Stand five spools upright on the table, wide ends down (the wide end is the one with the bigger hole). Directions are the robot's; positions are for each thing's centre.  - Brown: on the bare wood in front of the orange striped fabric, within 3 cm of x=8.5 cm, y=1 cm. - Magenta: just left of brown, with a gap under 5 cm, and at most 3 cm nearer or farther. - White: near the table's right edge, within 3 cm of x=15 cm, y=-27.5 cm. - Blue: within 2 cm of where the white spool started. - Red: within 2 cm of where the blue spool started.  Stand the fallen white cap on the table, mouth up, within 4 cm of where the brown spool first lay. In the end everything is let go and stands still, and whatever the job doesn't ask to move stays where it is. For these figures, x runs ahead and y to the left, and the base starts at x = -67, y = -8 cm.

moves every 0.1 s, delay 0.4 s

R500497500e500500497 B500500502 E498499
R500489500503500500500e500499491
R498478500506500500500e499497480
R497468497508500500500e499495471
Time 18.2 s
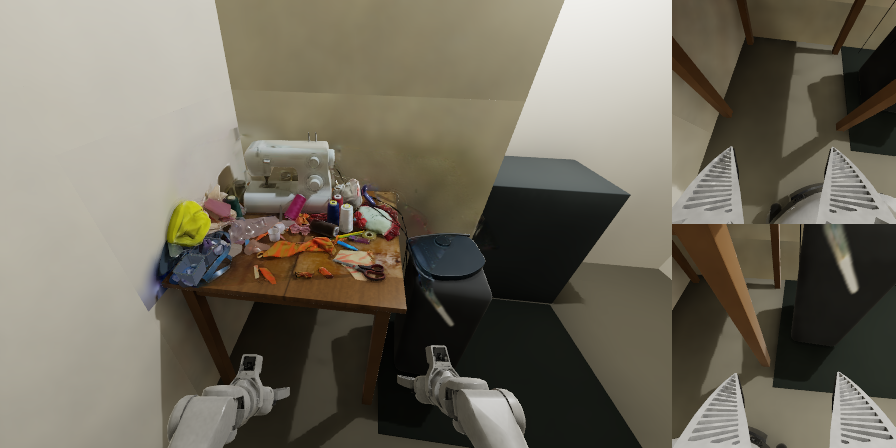C535 R566710350504585553600497497119e553608228 L452717342503588548600496500119e438608227 E500536

R496457496510499501500e499492464
R496447494512499501500e498489458
R497437491513500500500e498485454
R499429489514500500500e498482452
R498423488514500501500e498478453
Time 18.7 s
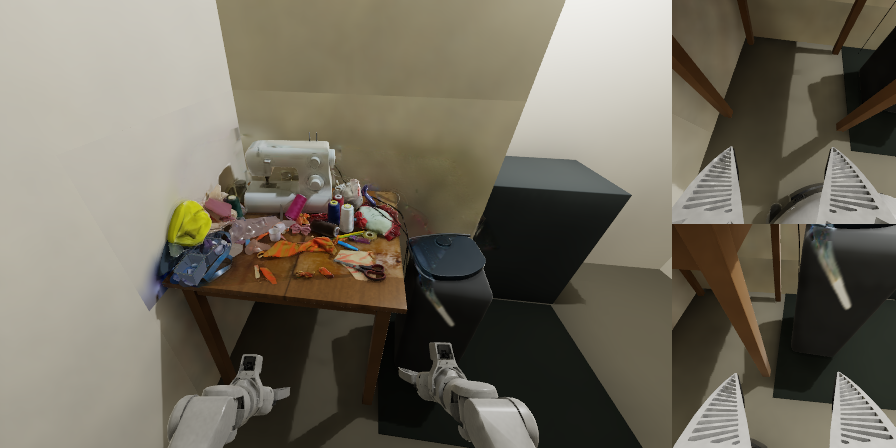C535 R565696352503578563600498498119e552605219 L453717342503588548600496500119e438608227 E500536

R498419486514500501500e498476455
R499418485513500500500e498474457
R499421485512499500500e498474462
R498427486511499500500e498475467
R500438488509500500500e499478473
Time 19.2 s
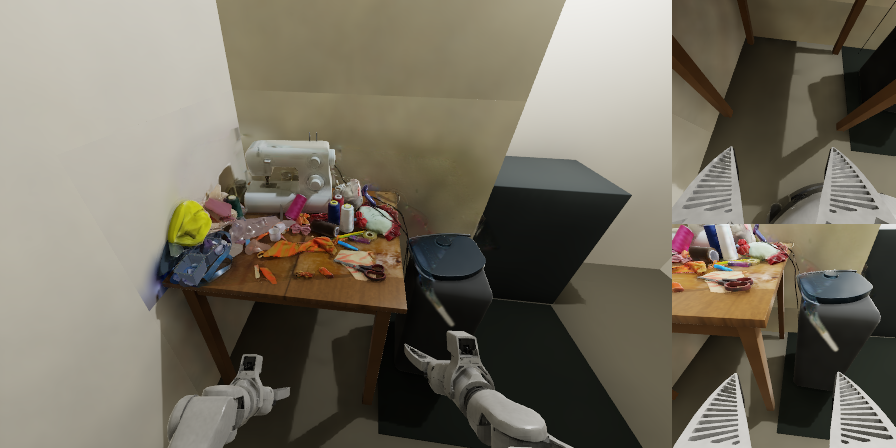C535 R564658348502559580600499498119e552597199 L453717342503588547600496500119e438608227 E500536

R501453490507500500500e499482480
R500472494504500500500e499489488
R500490496e499495495
R500498498
hold
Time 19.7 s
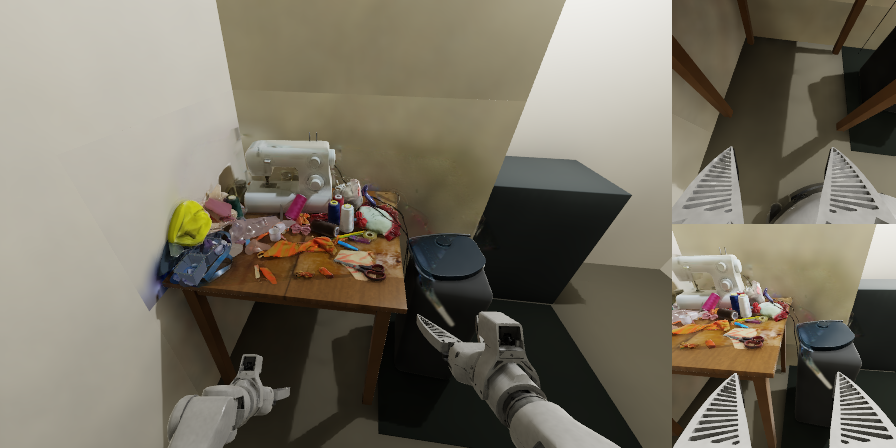C535 R564626344502545589600500498119e551588185 L453717342503588547600496500119e438608227 E500536

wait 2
L500496502501500500500e500500498
L499484509504500500500e500499495
L498468517508500500500e500498490
L497453523511500501500e500497485
L496439526514500501500e500496481
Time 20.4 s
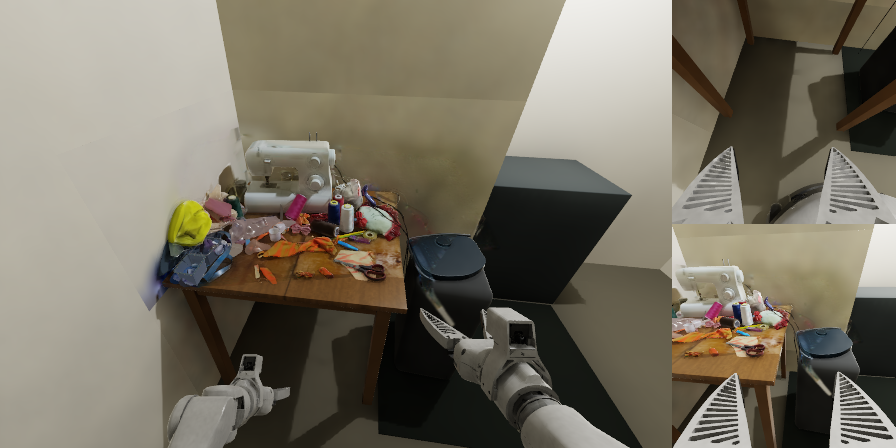C535 R564621342502543590600500498119e551585182 L453717343503588548600496500119e438607226 E500536

L495425527516499501500e500495478
L495415524517499501500e500494476
L495407521518499501500e499493475
L495403516518499501500e499492474
L496402510518500501500e499491475
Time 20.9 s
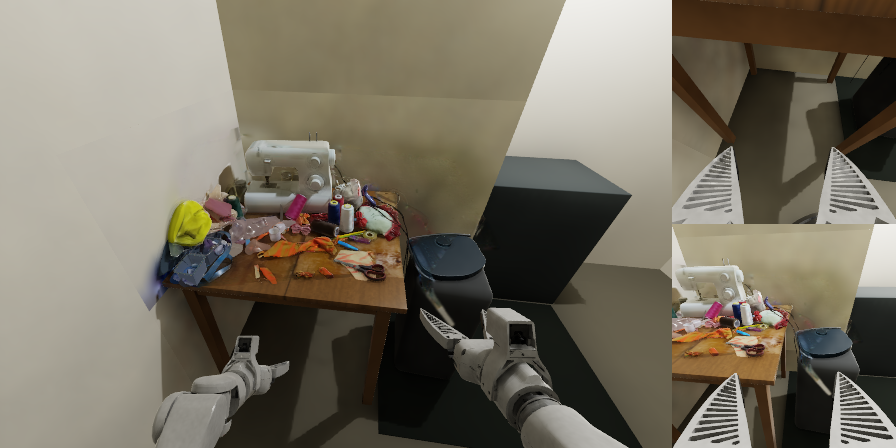C535 R564621342502543590600500498119e551585182 L452690355503576565600497500119e438606220 E500536

L497406504517500501500e500491476
L496414500515499501500e500491478
L496427497513499501500e500492482
L497445495510500501500e500494486
L498467496505500501500e500496491
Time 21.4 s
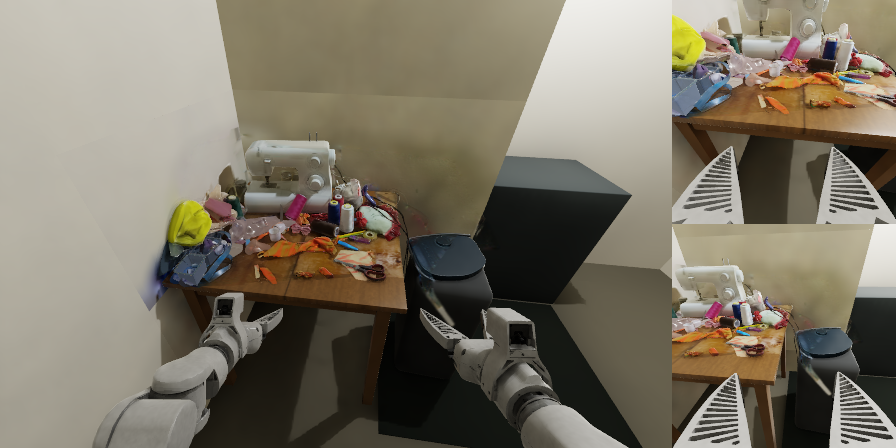C535 R564621342502543590600500498119e551585182 L450642364501552585600498500119e438603209 E500536

L498487498e500499497
L499498498
hold
hold
hold
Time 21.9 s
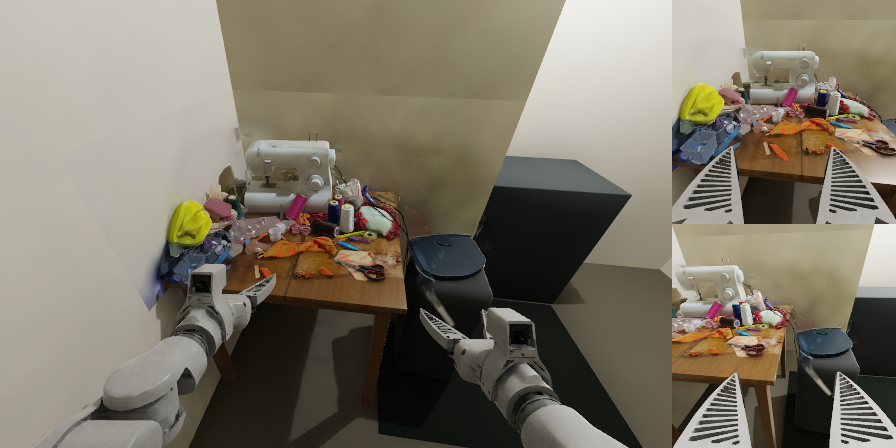C535 R564621342502543590600500498119e551585182 L449618363500540592600499500119e438600203 E500536

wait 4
B505501499
B510502497
B514503496
B518504497
B520505496
B521505496
B522505496
B522505496
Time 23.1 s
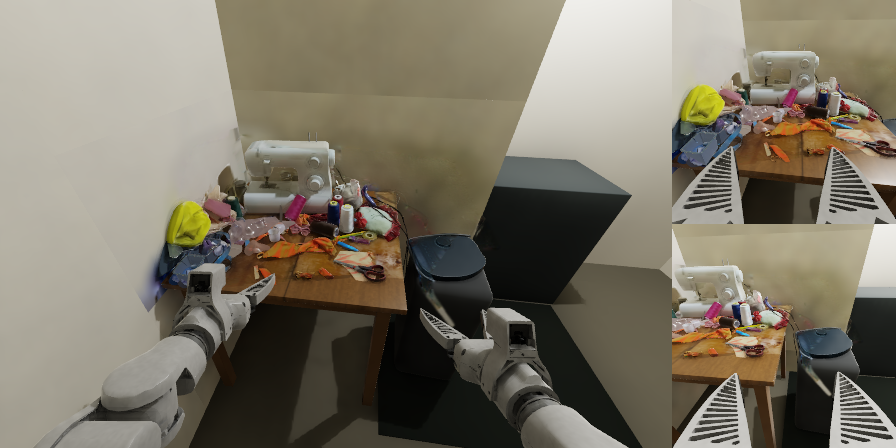C535 R564621343502543590600500498119e551585183 L449618363500540592600500500119e438600204 E500536

B522505496
B522505496
B522505496
B521506496
B521506496
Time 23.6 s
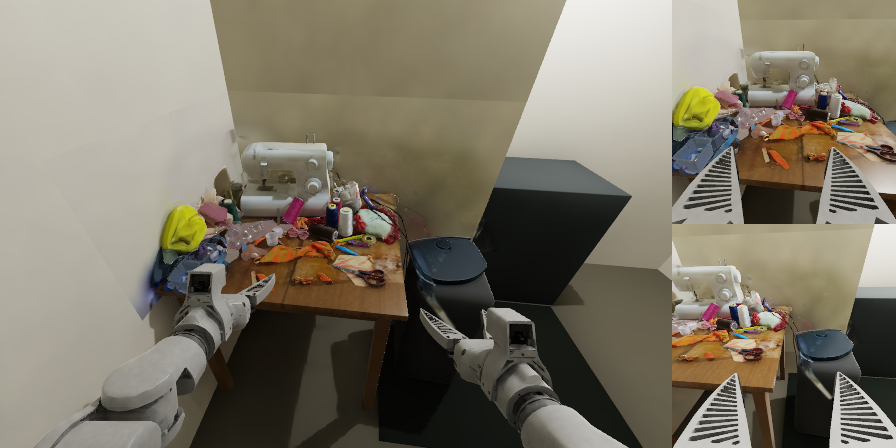C536 R563624343503543590600500497119e548588183 L448620365501540592600500499119e436603205 E500536

B521506495
B522505495
B522505496
B522505496
B522505496
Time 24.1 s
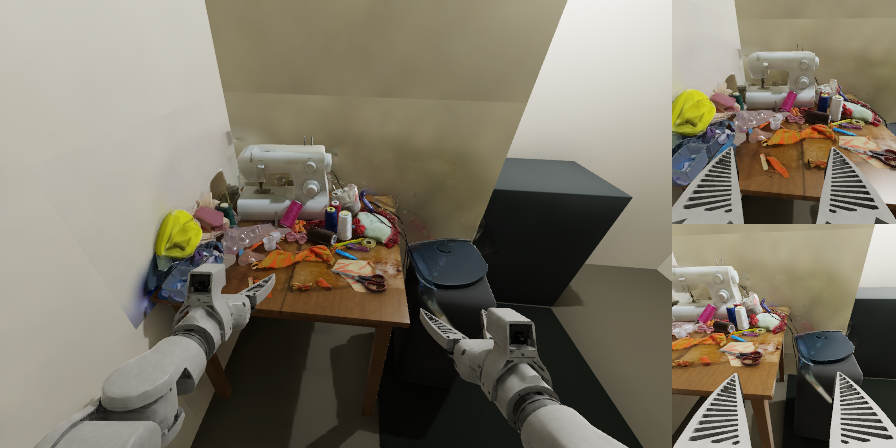C535 R564622343503543590600500497119e549586183 L449619364501540592600500499119e437601205 E500536

B522505496
B521505496
B521506496
B521506496
B521506496
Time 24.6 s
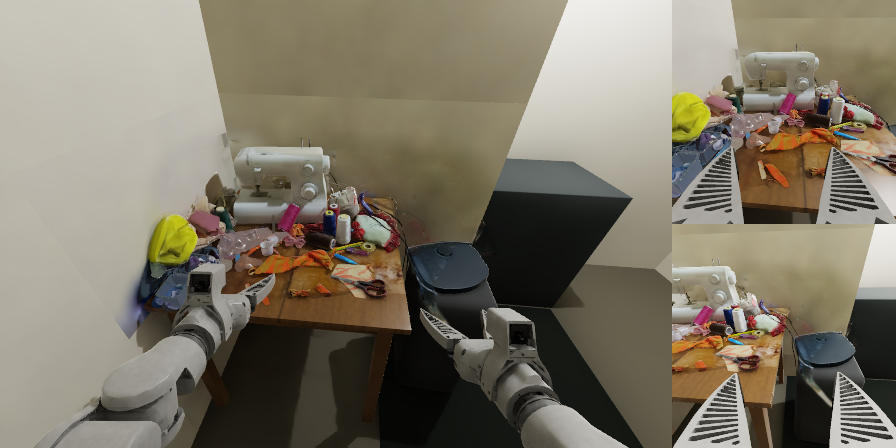C535 R564620345503543590600500496119e548584185 L449616367502540592600500498119e435599208 E500536

B522505496
B522505496
B522505495
B522505496
B522505496
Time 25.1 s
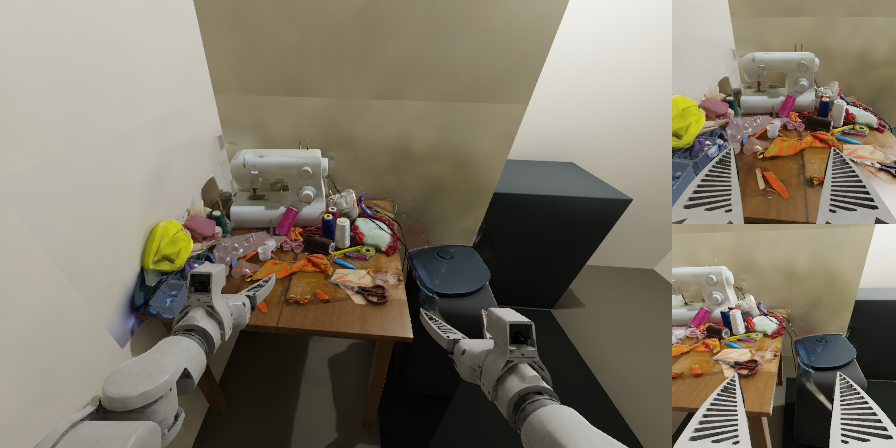C535 R563619341502543590600500497119e549583181 L448616363501540592600500499119e436599203 E500536

B522506496
B521506496
B521506496
B521505496
B521505495
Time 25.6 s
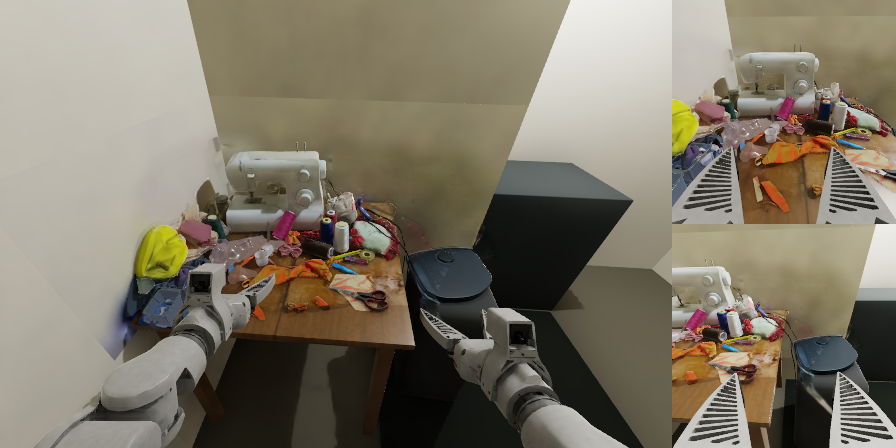C535 R569621340503543590600500497119e554584180 L454617362501540592600500499119e441600203 E500536

B522505495
B522505496
B522506496
B522506496
B522506496
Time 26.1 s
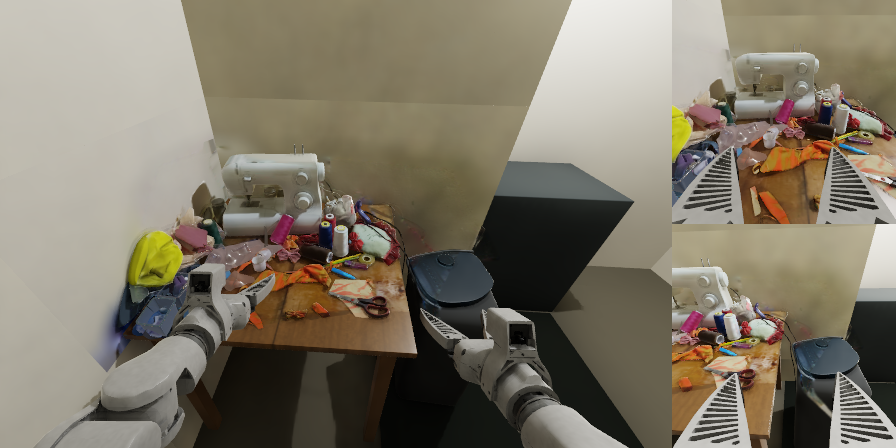C535 R563622341503543590600500497119e547586181 L448618363502540592600500498119e435601204 E500536

B521505496
B521505496
B521505496
B521505496
B522506496
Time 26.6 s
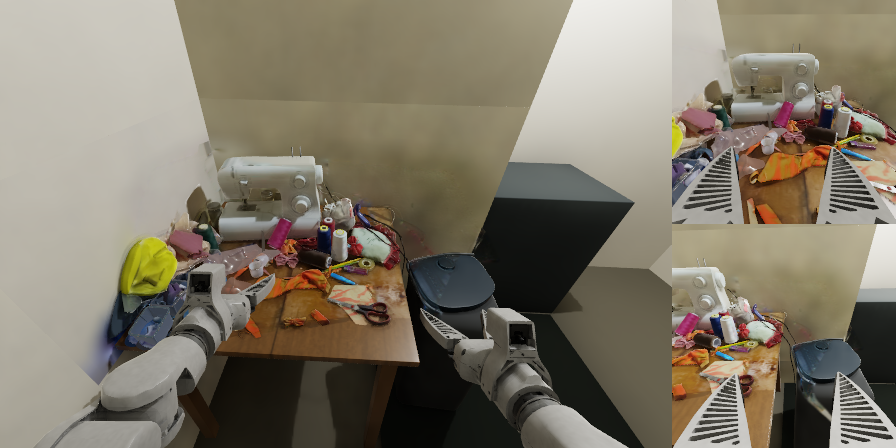C535 R564621343503543590600500497119e549585183 L449618365501540592600500499119e436600205 E500536

B522506495
B522506495
B522505496
B521505496
B521505496
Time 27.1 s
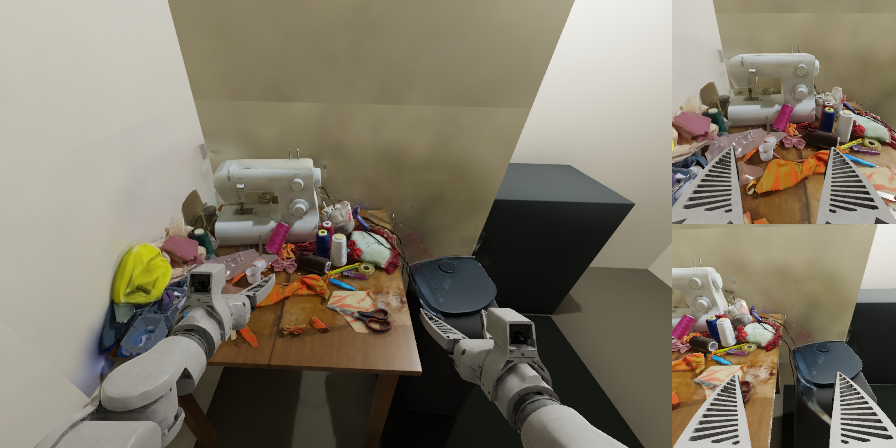C535 R561626346503543590600500497119e546590185 L446623367501540592600500499119e433606208 E500536

B521505496
B521506496
B522506496
B522506496
B517505497
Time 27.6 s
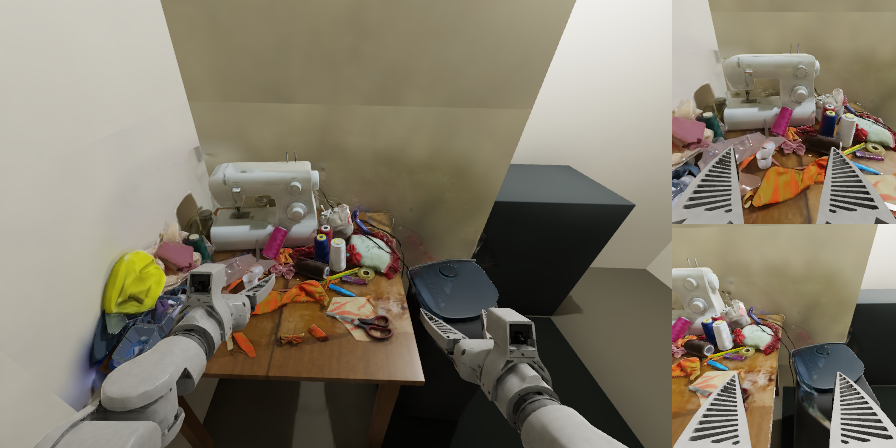C535 R566621343502543590600500498119e552585183 L451617364501540592600500500119e439600205 E500536

B512503498
B507502499
hold
hold
hold
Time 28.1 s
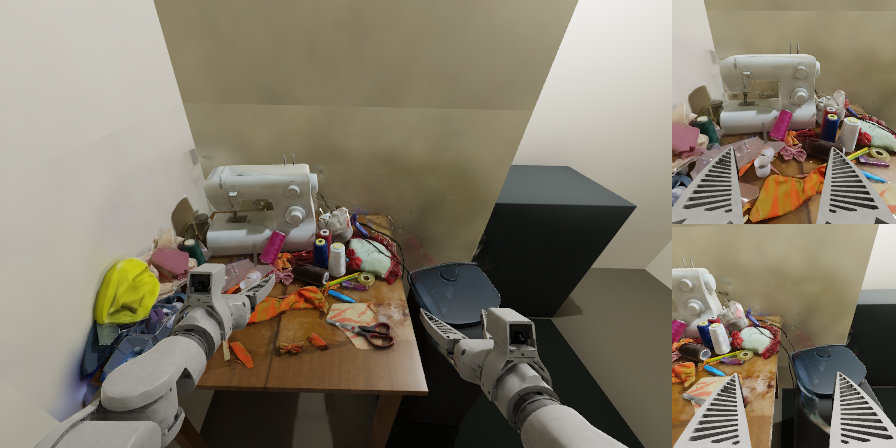C534 R568621345502543590600500498119e554585185 L453618365500540592600500500119e442601206 E500536

hold
R497502502e501503502
R486505509500497502500e503509509
R473509520500493503500e506519520
R457512530501490505500e509527530
R446513537501487505500e512532540
R440513542500485504500e515535550
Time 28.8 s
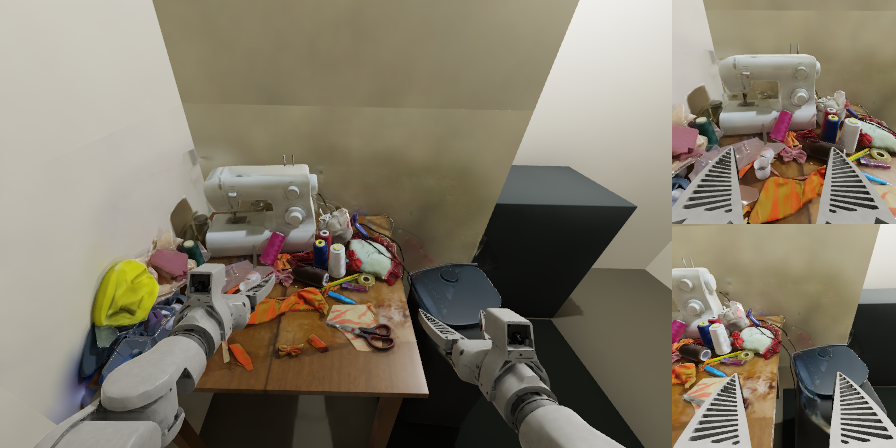C534 R566622346500543590600501499119e555588187 L453618365500540592600500500119e442601206 E500536

R437510546500483503500e516535560
R438507549501482501500e518531567
R444505549500483500500e519526573
R452503549499484498500e519519577
R463500549499485495500e519512579
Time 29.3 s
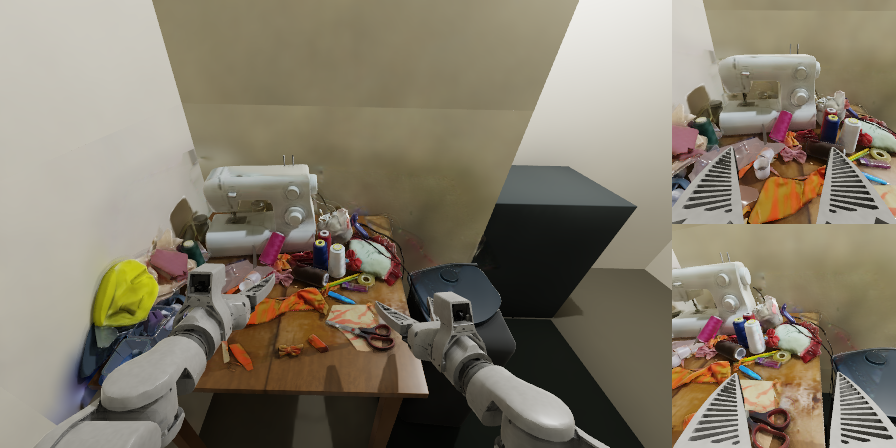C534 R538631362476543587597509523119e561600207 L453618365500540592600500500119e442601206 E500536

R475497549499486494500e519504578
R486494547499489493500e519497574
R496492544499492493500e517491566
R504490540499494494500e515488557
R508489534499496495500e512487548
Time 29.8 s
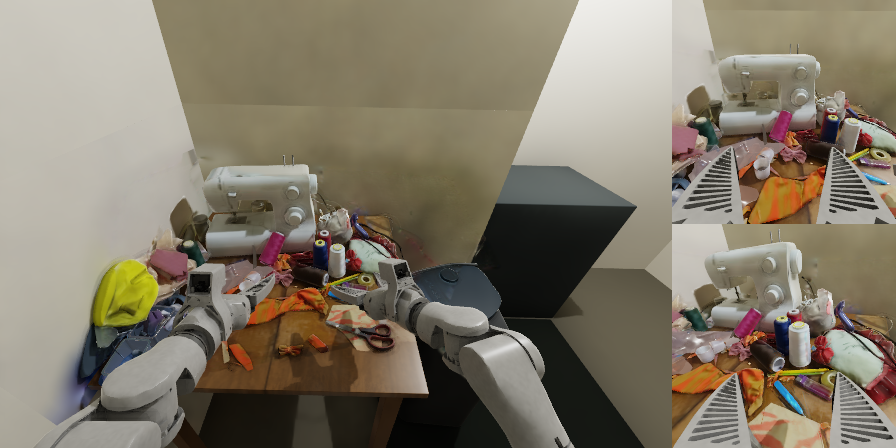C534 R515636384454548575587507549119e569608240 L453618365500540592600500500119e442601206 E500536

R508489526499497496500e509488536
R505492516499499497500e505492523
R503495508e503496510
R502497503
R502498502
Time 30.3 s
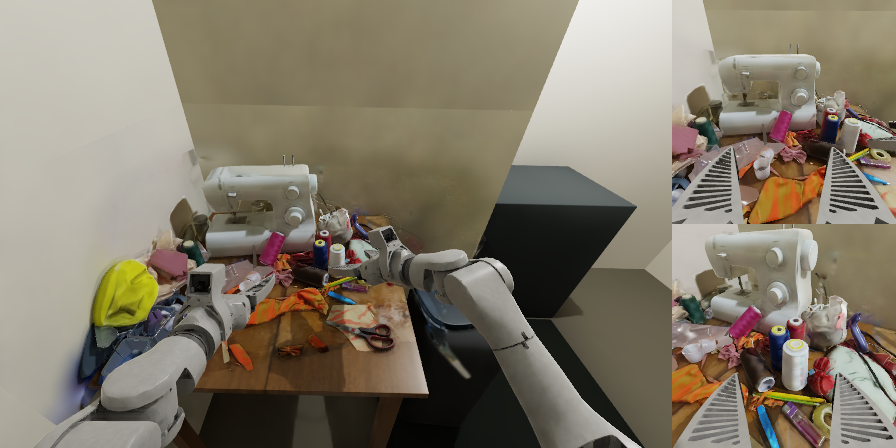C534 R515633400451555568582500558119e575605265 L453618365500540592600500500119e442601206 E500536

R501499502
R501498502
R501498501
R500499501
hold
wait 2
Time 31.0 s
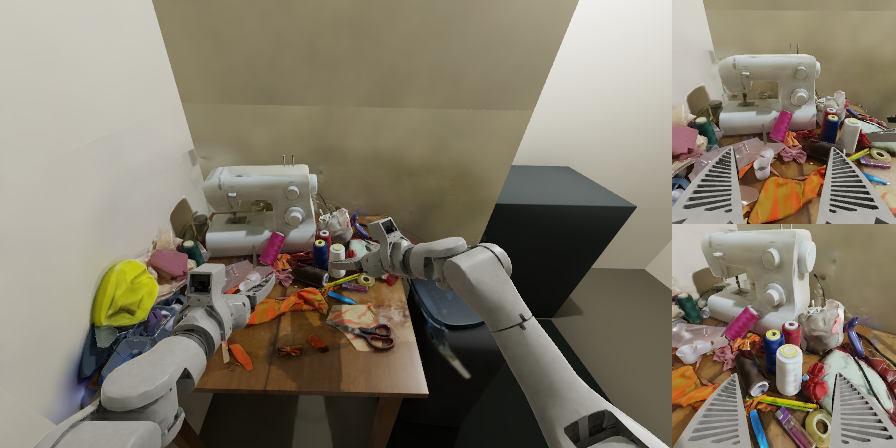C534 R515632402452556568582500558119e577604270 L453618365500540592600500500119e442601206 E500536

hold
R497503504500500500495
R495506509500500500495
R494504510501500500494
R495503512501500500494
R495504513501500500494
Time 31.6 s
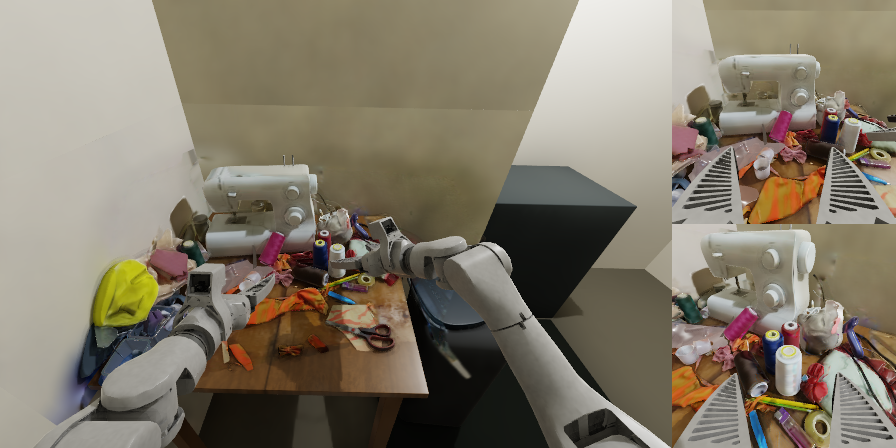C534 R515633402452556568582500558116e576603270 L453618365500540592600500500119e442601206 E500536

R496503512501500500494
R494504511501500500494
R494505512501500500494
R494503511501500500494
R495503512502500500494
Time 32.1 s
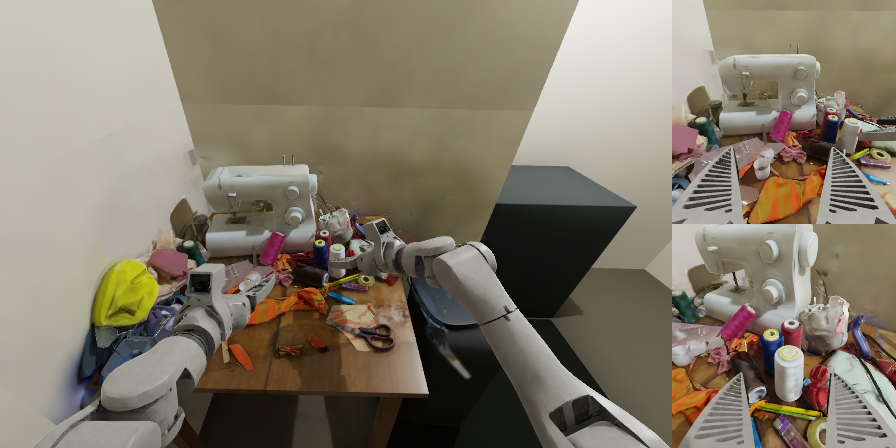C534 R512636406452556567581500558105e574602273 L453618365500540592600500500119e442601206 E500536

R494504512502500500494
R495505511501500500494
R494504511
R493504512
R494504511
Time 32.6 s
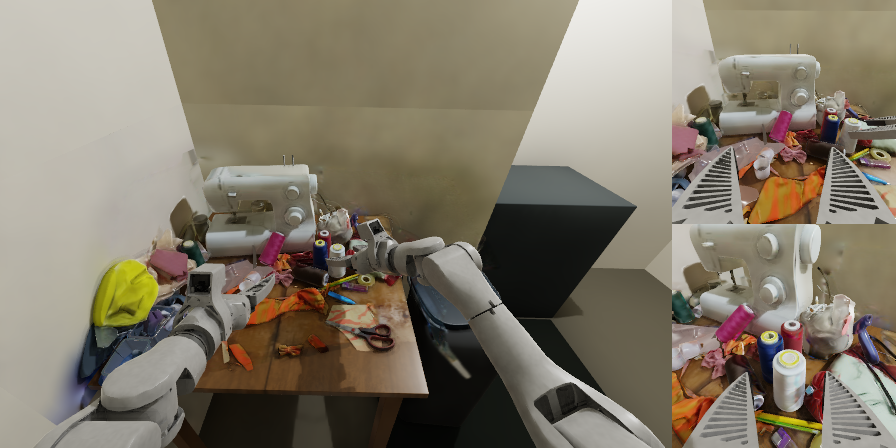C534 R509640411451556567581500558091e571601276 L453618365500540592600500500119e442601206 E500536

R496502509
R496502508
R497500506501500500495
R499498503501500500495
R501498502501500499494
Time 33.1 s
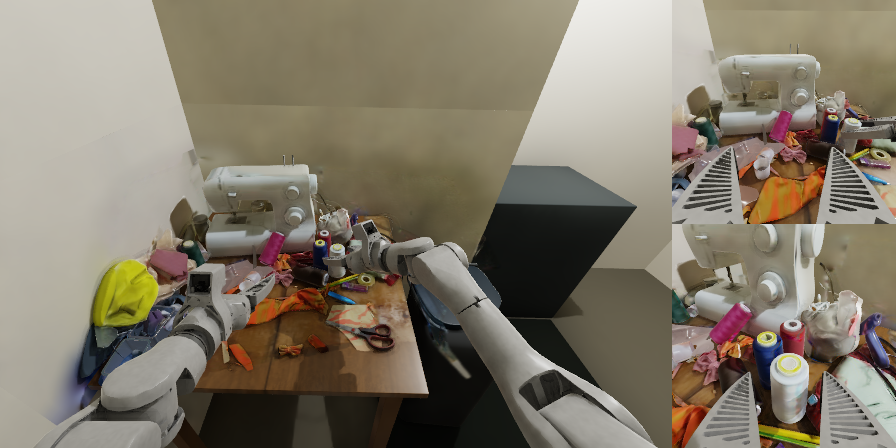C534 R506643415451556567581500558087e569600279 L453618365500540592600500500119e442601206 E500536

R501498502501500499494
R501498502501500500494
R501498502501500500494
R500499501500500500494
R501500500500500500494
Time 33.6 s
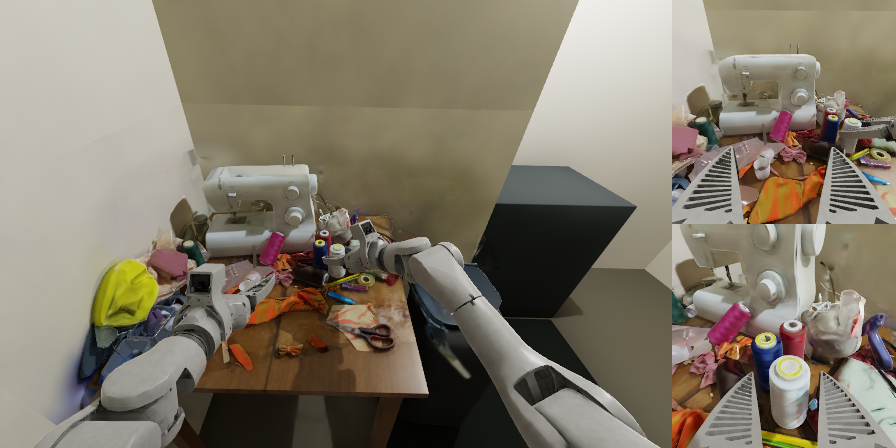C534 R505644417451556567581500558077e568600280 L453618365500540592600500500119e442601206 E500536

R501500500500500500494
R501500500500500500494
R500500500500500500494
R500500500500500500494
R500500500500500500494
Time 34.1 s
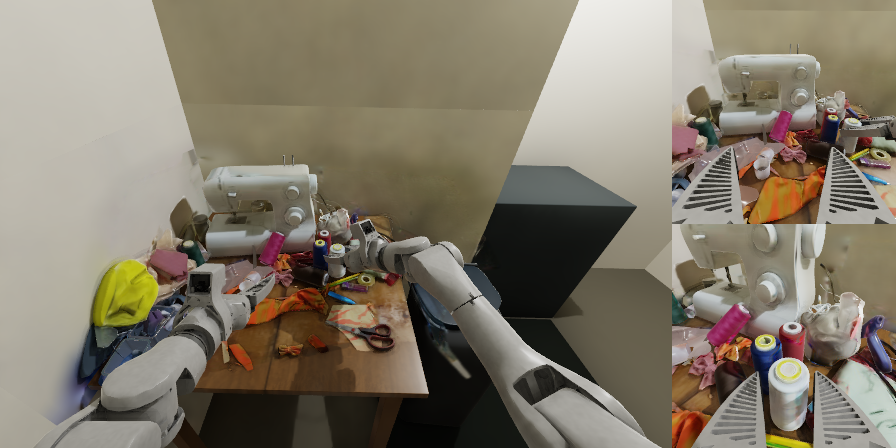C534 R505643417451555568581500558064e568599280 L453618365500540592600500500119e442601206 E500536

R500500500500500500494
R500500500500500500494
R500500500500500500494
R500500500500500500495
R500500500500500500495
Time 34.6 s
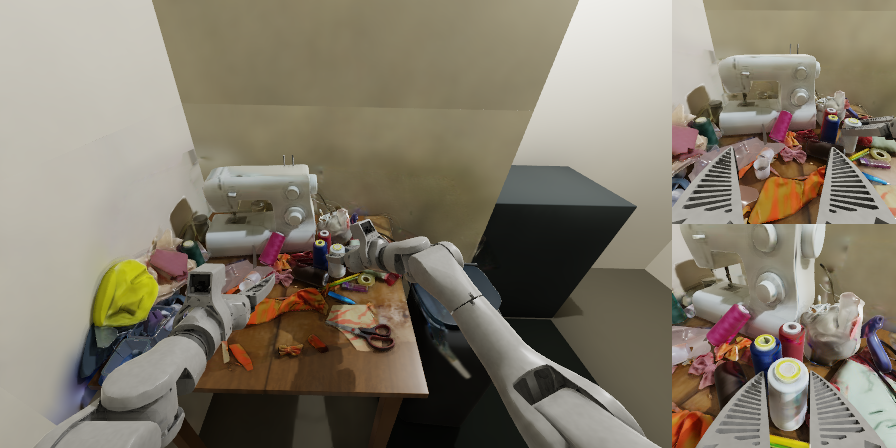C534 R505643417451555568581500558052e568599280 L453618365500540592600500500119e442601206 E500536

R500494500500500500507
R500488500
R500485500
R500484500
R499483500
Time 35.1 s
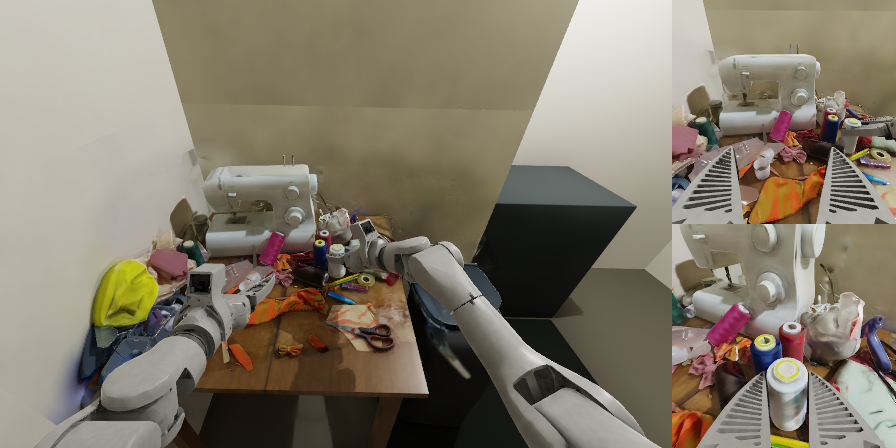C534 R505643417452555568581500558052e568599280 L453618365500540592600500500119e442601206 E500536

R498484500
R498484501
R499483500
R499483500
R498484500
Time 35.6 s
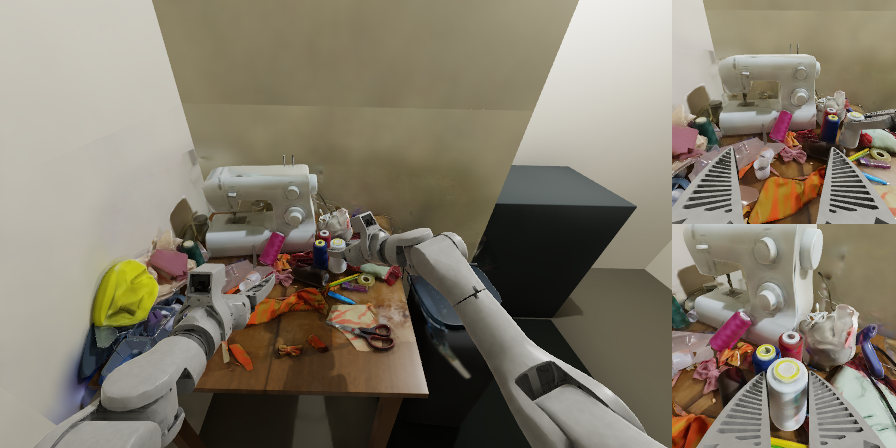C534 R505637417452555568581499558052e568599281 L453618365500540592600500500119e442601206 E500536

R498483500
R498484500
R498490500
R498495499
R498497499
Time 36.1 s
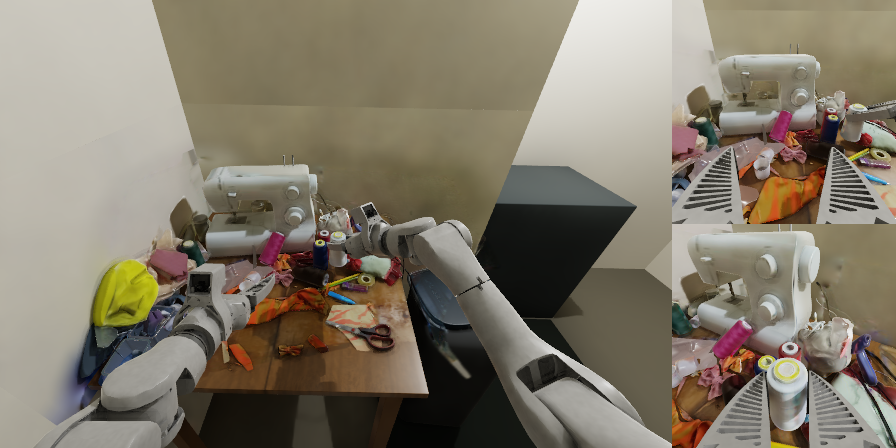C534 R506630417452556568581499558052e568598283 L453618365500540592600500500119e442601206 E500536

R498497499
R497498499
R497498499
R499498500
hold
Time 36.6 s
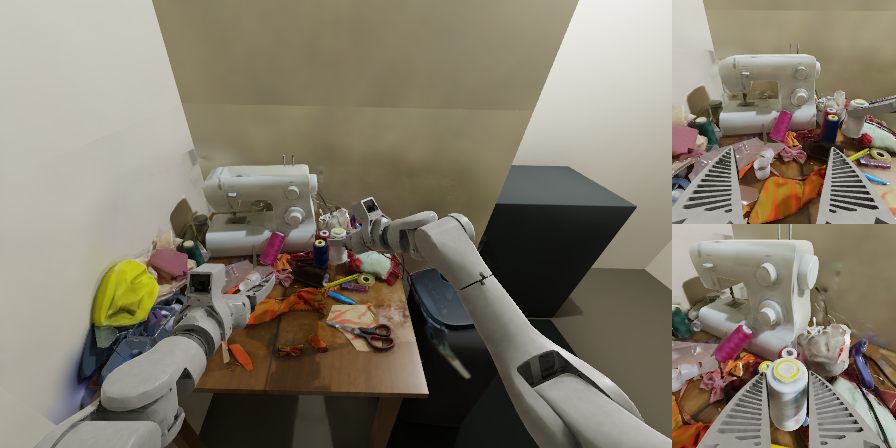C534 R506628417452555568581499558052e568597284 L453618365500540592600500500119e442601206 E500536

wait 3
R504497497
R508494493
R510496492
R510500490
R511500489
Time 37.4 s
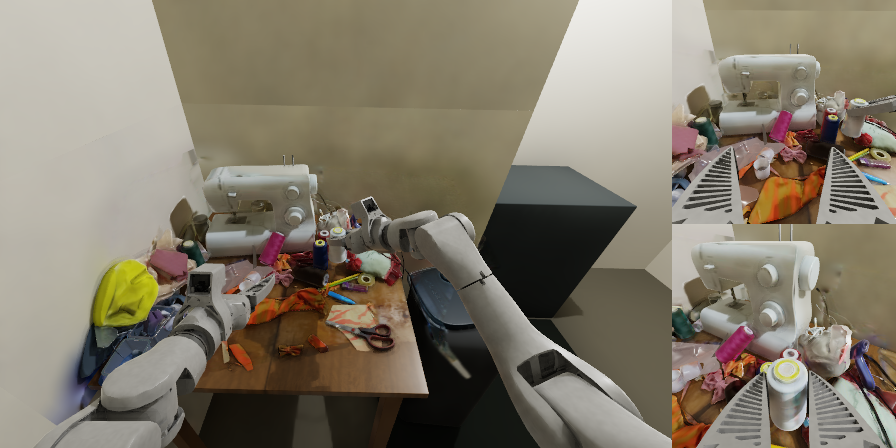C534 R506626417451555568581499558052e569597284 L453618365500540592600500500119e442601206 E500536

R510500490
R511501490
R512502489
R511503489
R511504489
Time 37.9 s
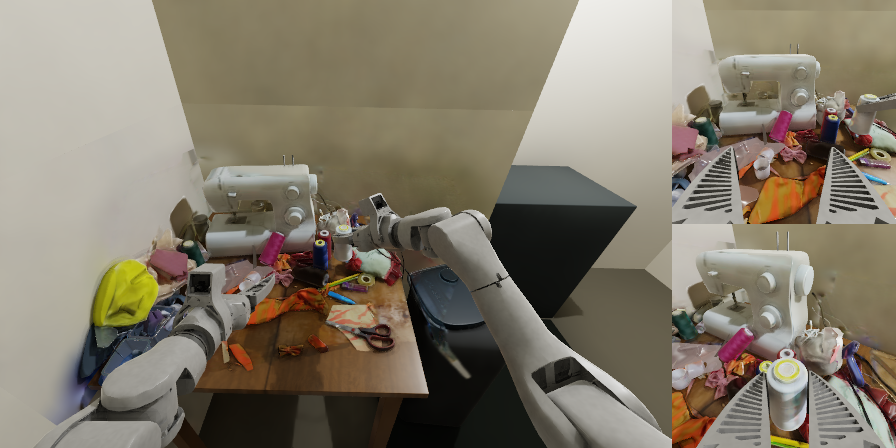C534 R510622413451555568581499558052e572598282 L453618365500540592600500500119e442601206 E500536

R512504489
R511505489
R511507489
R511507488
R511507489
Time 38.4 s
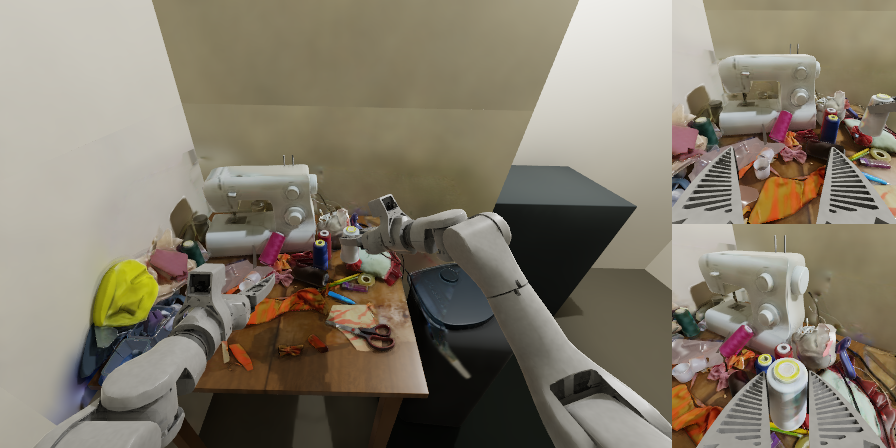C534 R516621409451554568581499558052e576599279 L453618365500540592600500500119e442601206 E500536

R511508489e515501490
R512508489e516501490
R514506492
R512506492
R511506490
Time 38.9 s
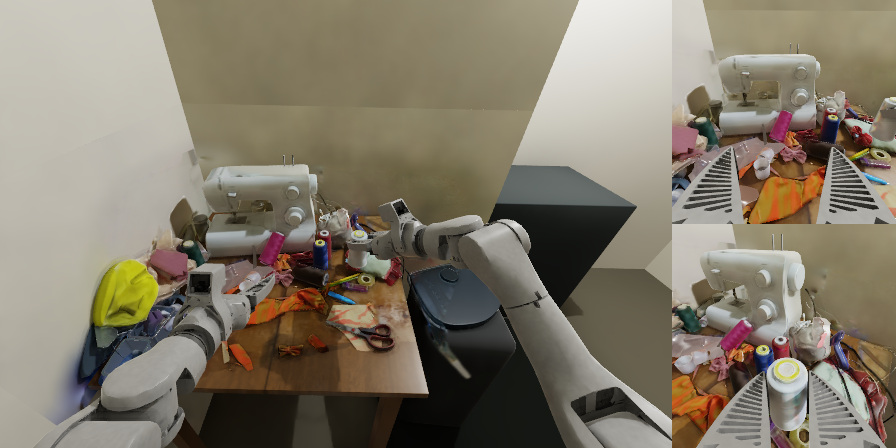C534 R520622404451555567581500559052e581601275 L453618365500540592600500500119e442601206 E500536

R511506490
R510506490
R510506489
R510506490
R510507490
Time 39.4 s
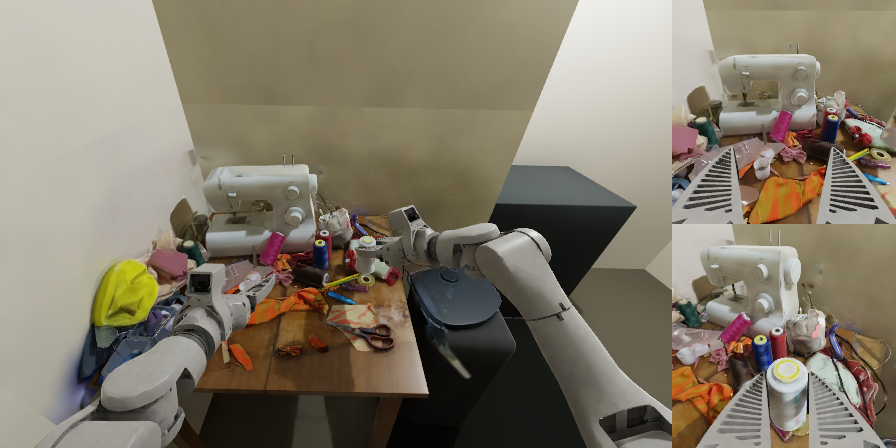C534 R527624401452555568581499558052e586601270 L453618365500540592600500500119e442601206 E500536

R510507490
R509507490e514499488
R509509490e514498487
R514510491
R511510491
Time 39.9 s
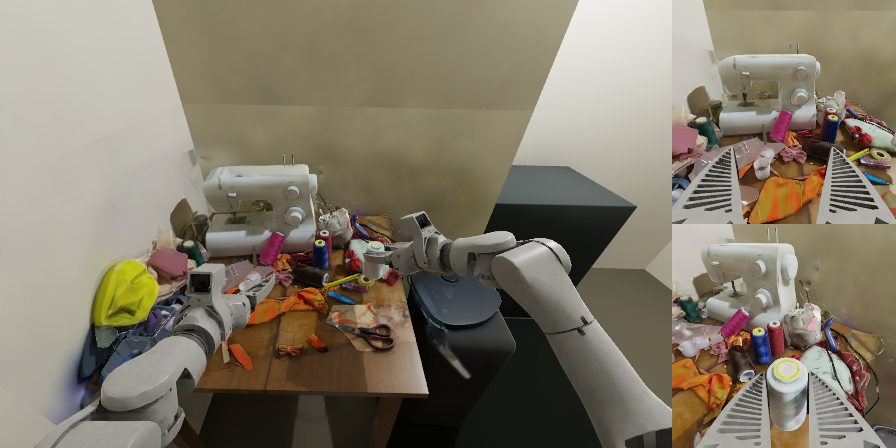C534 R532625397452555568581499558052e590602265 L453618365500540592600500500119e442601206 E500536

R508510491
R508511491
R508511491
R508512491
R508513491
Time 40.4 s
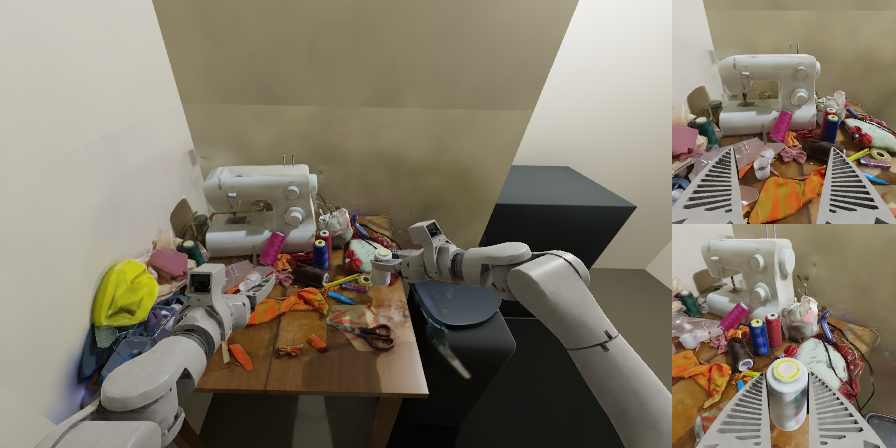C534 R537628393452555568581499558052e595601260 L453618365500540592600500500119e442601206 E500536

R508513492
R508515493
R508516494
R508516494
R506517496
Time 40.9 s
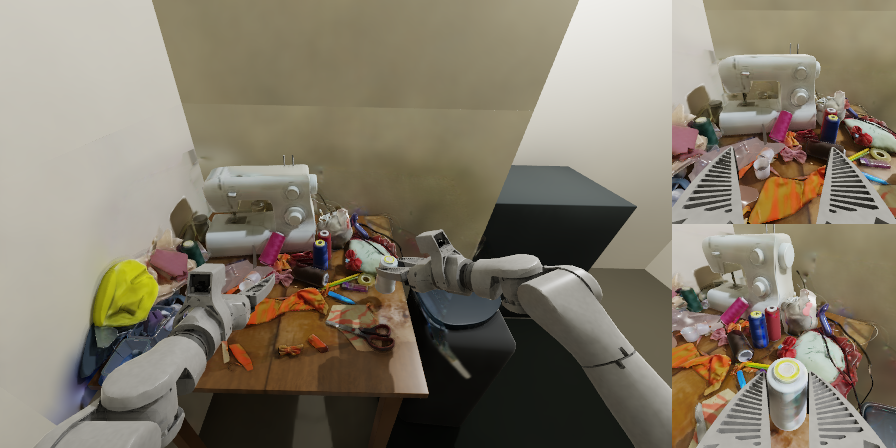C534 R541632390451555568581500559052e597602254 L453618365500540592600500500119e442601206 E500536

R504518497
R502517497
R500515497
R500513497
R499509497
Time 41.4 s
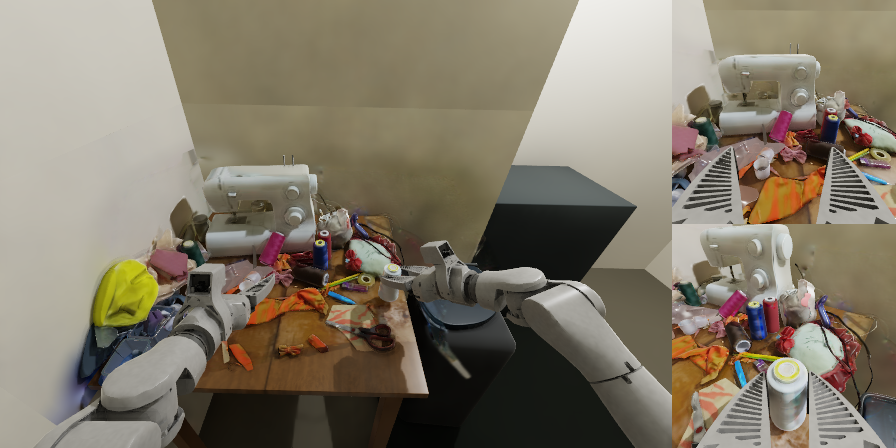C534 R543638388451555568581500558052e598602251 L453618365500540592600500500119e442601206 E500536

R499507497
R499506498499500500522
R499505498499500500522
R499505498500500499513
R499504498
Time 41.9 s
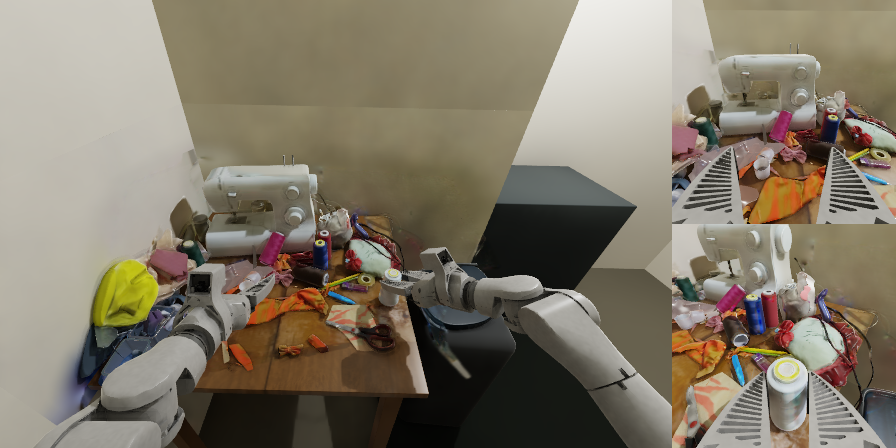C534 R544642388451555568581500558052e598602249 L453618365500540592600500500119e442601206 E500536

R500503498
hold
hold
R501494499
R502489497
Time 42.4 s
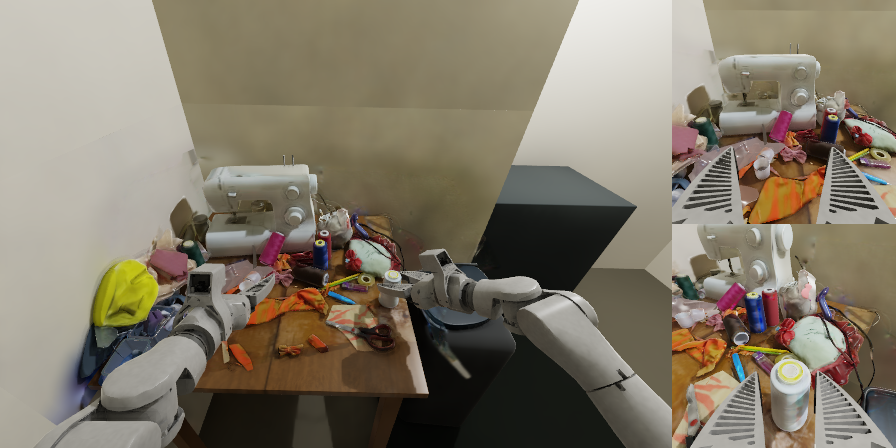C534 R544643387452555568581500558071e598602249 L453618365500540592600500500119e442601206 E500536

R505488496
R504488495
R504488495
R503489495
R503488495
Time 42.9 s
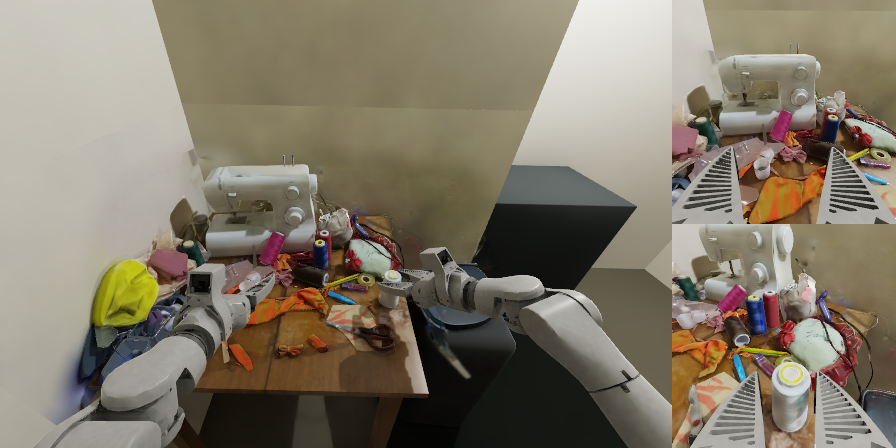C534 R544639387452555568581499558071e598602249 L453618365500540592600500500119e442601206 E500536

R503487494
R503488495
R503489494
R503488494
R502489494
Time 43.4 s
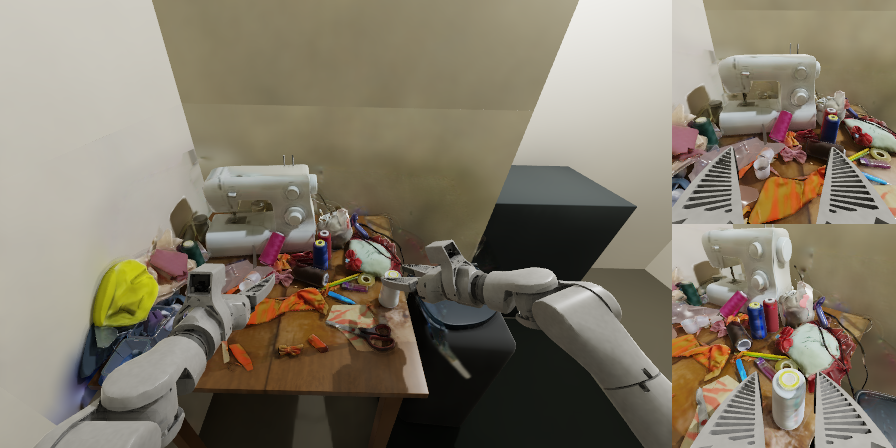C534 R546634385452555569582499558071e600601249 L453618365500540592600500500119e442601206 E500536

R501494496
R500498498
R500500498
hold
hold
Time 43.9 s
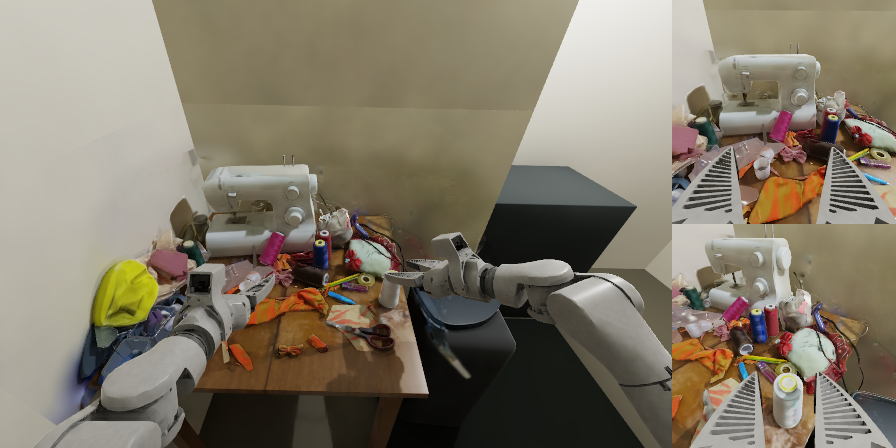C534 R547628384452555569582498558071e601600249 L453618365500540592600500500119e442601206 E500536

L499502502e501501501
L498510509499500502500e502505509
L495519518498501504500e504510521
L495526527496502506500e507514533
L494531534494502507500e509516543
L497533541493502507500e510516553
L498533546492502508500e511513559
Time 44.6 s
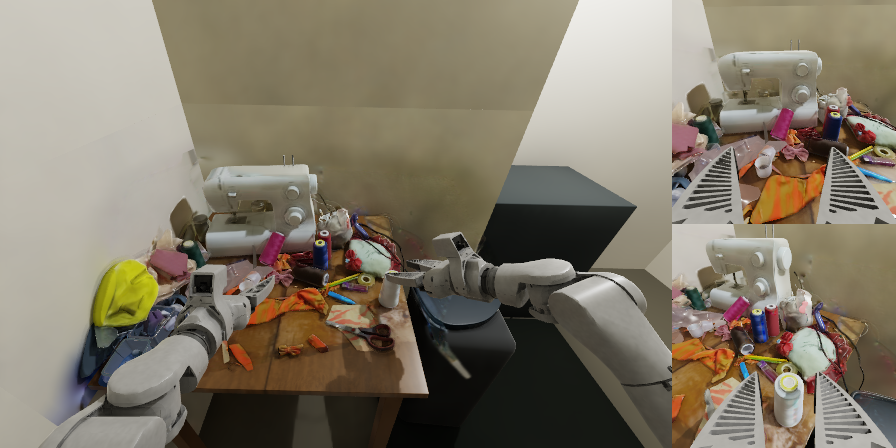C534 R547627383452555568581499558071e601600249 L452623368500541591600502499119e443603211 E500536

L500530549491503508500e512509565
L503524549491504508500e513504568
L505517549491503508500e513498569
L506509547491503508500e513492570
L506500545491503508500e513486568
